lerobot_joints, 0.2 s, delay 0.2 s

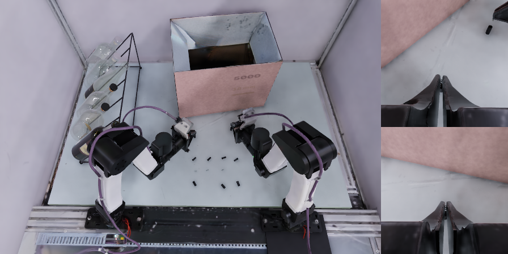R joints 26 107 20 77 0 0, 363 -128 56, 89 43 -17, 44 -90 0, 3. L joints -40 111 25 75 -1 0, 328 32 52, 76 -63 -17, -63 -77 0, 4. Camera -183 9 954, 51 3 -86, 2 -100 -3
{"right_j1.pos": 26.5, "right_j2.pos": 106.7, "right_j3.pos": 19.9, "right_j4.pos": 76.6, "right_j5.pos": 0.3, "right_j6.pos": 0.2, "right_grip.pos": 4, "left_j1.pos": -39.9, "left_j2.pos": 110.7, "left_j3.pos": 25.2, "left_j4.pos": 75.1, "left_j5.pos": -0.6, "left_j6.pos": -0.1, "left_grip.pos": 4}

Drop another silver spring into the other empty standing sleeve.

{"right_j1.pos": 26.5, "right_j2.pos": 110.3, "right_j3.pos": 19.8, "right_j4.pos": 79.6, "right_j5.pos": 0.4, "right_j6.pos": 0.0, "right_grip.pos": 0, "left_j1.pos": -40.0, "left_j2.pos": 113.4, "left_j3.pos": 25.3, "left_j4.pos": 77.0, "left_j5.pos": -0.7, "left_j6.pos": 0.1, "left_grip.pos": 0}
